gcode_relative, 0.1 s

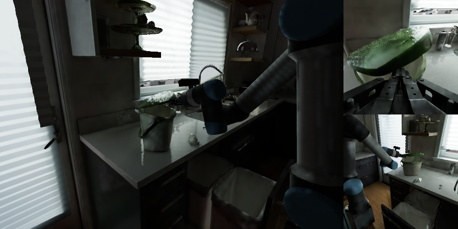R 608 98 277, 92 -10 -38, -11 -99 0, 1. Camera -34 624 479, 75 -59 -30, -62 -79 3

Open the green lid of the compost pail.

G91 G1 X4.8 Y7.5 Z11.9 A0.0 B0.0 C0.0 S0.4
